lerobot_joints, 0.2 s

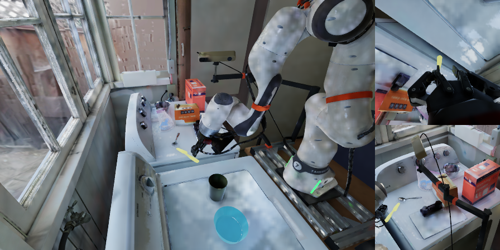R joints -21 9 -14 -150 -52 175 72, 415 -239 88, 17 -26 -95, 82 57 0, 45. Camera 619 348 665, -21 -81 -55, -97 25 0
{"j1.pos": -20.9, "j2.pos": 9.0, "j3.pos": -14.1, "j4.pos": -150.0, "j5.pos": -51.6, "j6.pos": 175.4, "j7.pos": 71.7, "grip.pos": 51}

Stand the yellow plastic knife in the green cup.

{"j1.pos": -21.0, "j2.pos": 11.8, "j3.pos": -16.3, "j4.pos": -149.1, "j5.pos": -54.7, "j6.pos": 177.8, "j7.pos": 74.7, "grip.pos": 52}
